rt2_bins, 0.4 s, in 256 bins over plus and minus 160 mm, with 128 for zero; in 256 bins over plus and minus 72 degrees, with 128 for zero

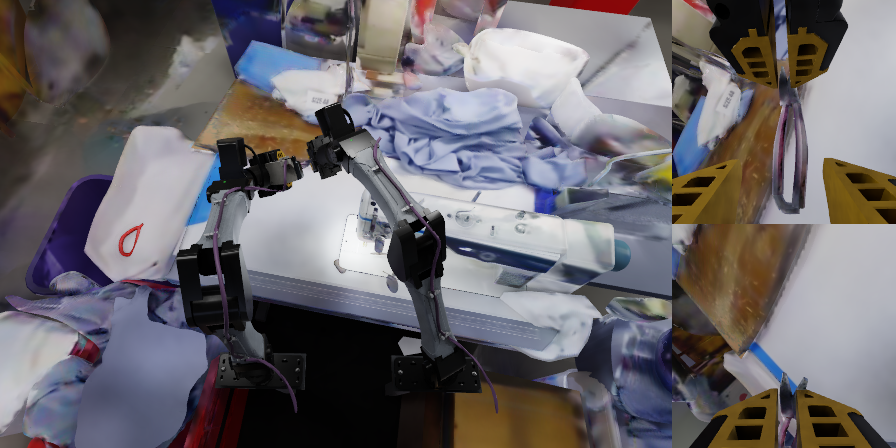R 504 100 264, 43 44 -79, -75 -31 -58, 6. L 468 172 275, 66 -52 -53, -73 -29 -62, 47. Camera -84 41 1045, 46 0 -89, 2 -100 1

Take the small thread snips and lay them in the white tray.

0 128 128 128 128 128 128 255 128 128 128 128 128 128 124
